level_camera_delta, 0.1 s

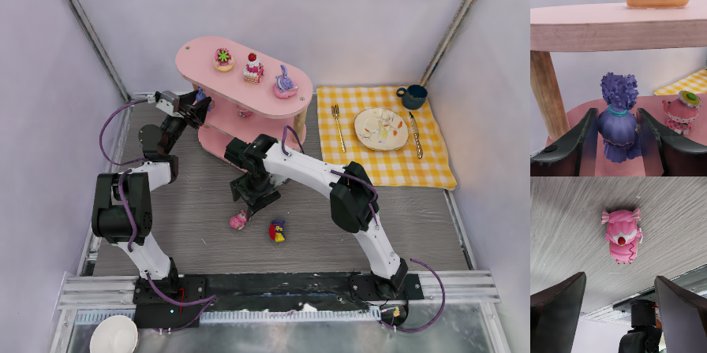R -73 868 398, -12 99 -8, 59 1 -81, 63. L -190 671 648, 52 -35 78, 84 3 -55, 35. Camera 955, -1 87 50, 100 1 0

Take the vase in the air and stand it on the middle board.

R505504500503500496501 L502513512494499499465
